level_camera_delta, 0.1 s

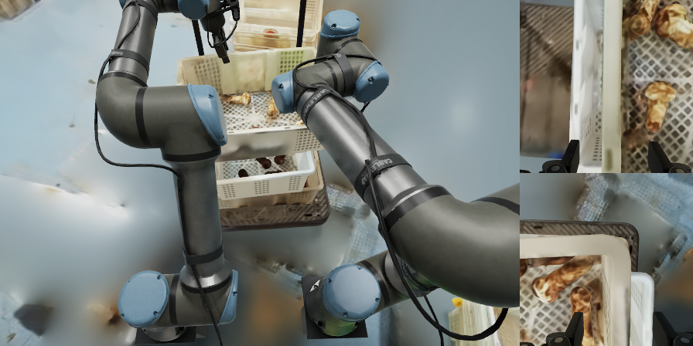R 155 688 584, 0 100 -1, 11 -1 -99, 62. L -127 687 894, 20 98 2, 11 -1 -99, 62. Camera 1366, -1 85 52, 100 1 0

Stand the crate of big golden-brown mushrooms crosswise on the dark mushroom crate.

R500442501501500500501 L501445501
